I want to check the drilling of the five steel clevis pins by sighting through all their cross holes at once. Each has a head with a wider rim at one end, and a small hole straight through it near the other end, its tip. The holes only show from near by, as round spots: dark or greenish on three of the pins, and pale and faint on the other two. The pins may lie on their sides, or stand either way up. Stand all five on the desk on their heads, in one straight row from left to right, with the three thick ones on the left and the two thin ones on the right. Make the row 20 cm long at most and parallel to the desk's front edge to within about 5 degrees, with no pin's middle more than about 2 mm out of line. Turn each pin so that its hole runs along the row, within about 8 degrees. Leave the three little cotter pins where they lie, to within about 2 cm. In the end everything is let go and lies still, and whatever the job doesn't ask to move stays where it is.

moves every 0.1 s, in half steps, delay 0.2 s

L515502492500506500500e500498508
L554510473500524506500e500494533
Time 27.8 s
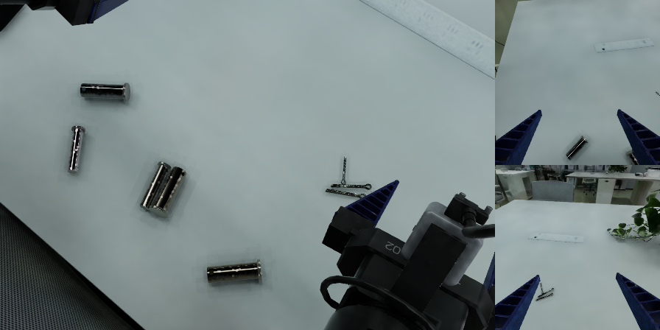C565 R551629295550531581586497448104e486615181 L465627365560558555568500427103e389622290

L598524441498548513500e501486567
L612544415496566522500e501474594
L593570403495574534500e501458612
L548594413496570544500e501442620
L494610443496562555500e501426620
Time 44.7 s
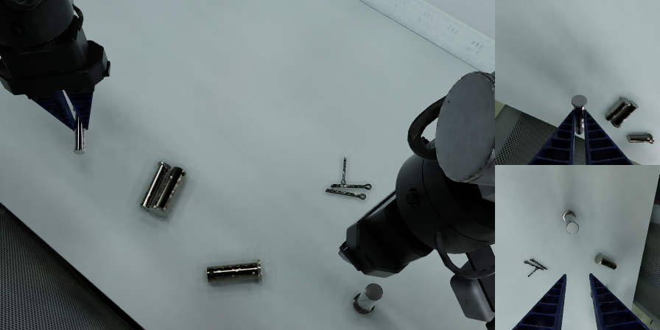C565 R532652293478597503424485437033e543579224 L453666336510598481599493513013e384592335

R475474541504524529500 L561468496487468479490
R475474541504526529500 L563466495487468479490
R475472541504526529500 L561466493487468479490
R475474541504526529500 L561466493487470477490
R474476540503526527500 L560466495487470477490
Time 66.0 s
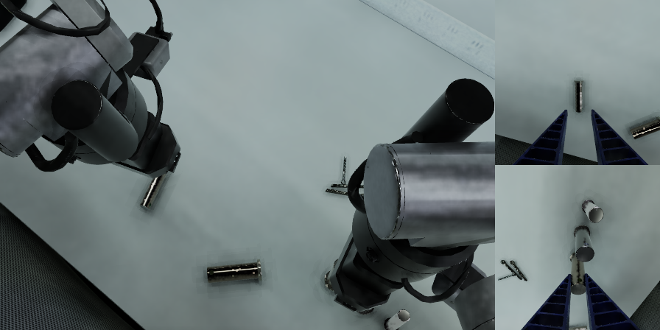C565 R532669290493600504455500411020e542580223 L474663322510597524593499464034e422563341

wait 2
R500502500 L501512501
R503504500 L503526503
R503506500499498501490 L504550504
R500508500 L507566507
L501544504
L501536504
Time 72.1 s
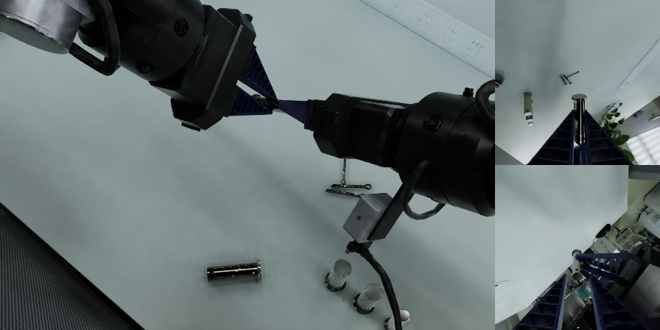C565 R515637327437561549423442473033e537588228 L511644330554584508537468587014e407579342

R497506503500500500474
R499502501500500500474
R500500500499500499486
R500500500499500499493
R500500500500500500493 L500500500500500500520
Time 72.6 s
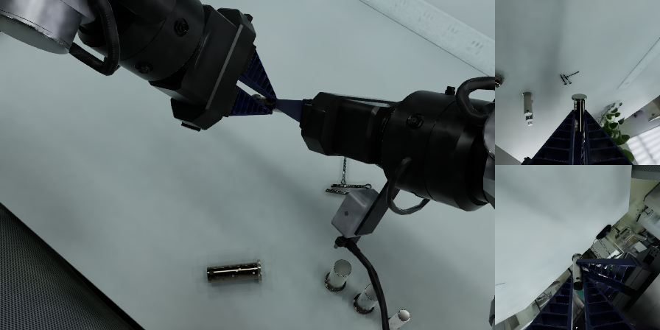C565 R513639328437561549423443472014e536589230 L511644330554584508537468587014e407579342

R500500500500500500493 L500500500500500500520
R510492491 L493488498500502500523
R521484484500498497490 L483476496500502500510
R533482471499496493490 L476470492504508502505
R539482462498492489490 L474470483506516503500
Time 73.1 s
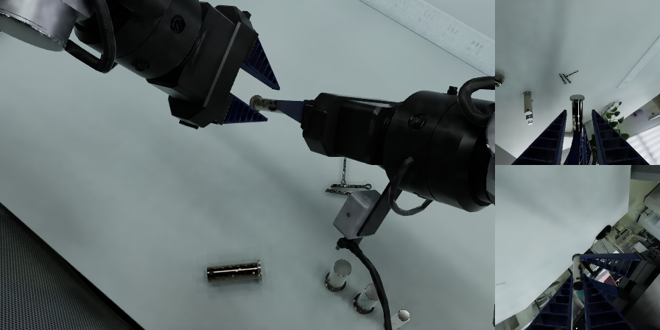C565 R514639327437561548423443472014e536588229 L510642330555583508537467587038e406578342

R539492460497488484490 L483486481510526505500
R533504459497484481490 L490504480514532504500
R532512458494484478490 L493516477512534505500
R533512456494484478490 L493518477514536506500
R531510456494482478490 L495516480515536505500
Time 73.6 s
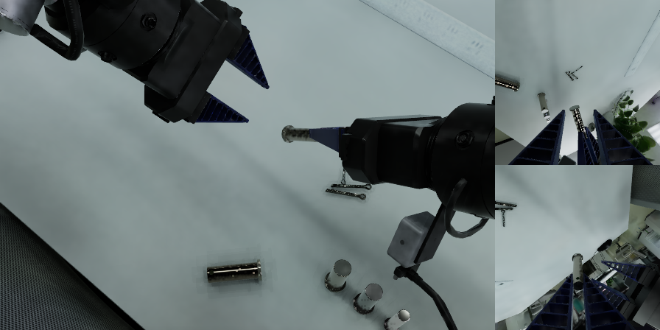C565 R523638317441571540419452466014e540583225 L507638326555584504555460573040e403573344

R531512456494484478490 L494516478514534506500
R532512458495484480490 L494516478514534506500
R532512458494482478490 L496516477514536506500e513504496
R532512458494484478490 L493518477514536506500e513506496
R531510456494484478490 L494516478512534505500
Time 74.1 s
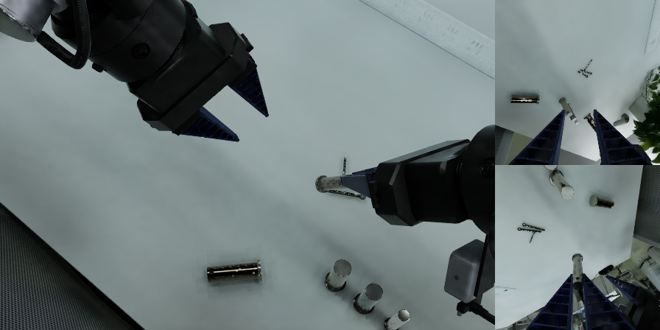C565 R531641305451583527417466455014e543578223 L506642322552586499577454544040e406571344

R532512455494482478490 L494518478514534506500
R531512456494482478490e504496483 L496516477514534506500
R531512456494484478490e502498482 L494516478514534506500
R529510458495484480490 L493518480514536506500
R531510456495482480490 L491518478514536506500
